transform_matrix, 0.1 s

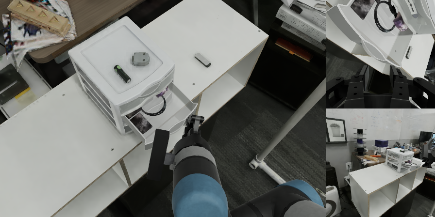R 479 -83 132, 51 -48 -71, 41 -59 69, 32. Camera 316 141 785, 34 -30 -89, -65 -76 1
matrix: 0.756 0.411 0.510 0.479 0.646 -0.593 -0.481 -0.083 0.104 0.693 -0.714 0.132; gripper: 0.032

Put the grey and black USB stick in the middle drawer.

matrix: 0.849 0.365 0.381 0.483 0.497 -0.796 -0.345 -0.098 0.177 0.483 -0.858 0.150
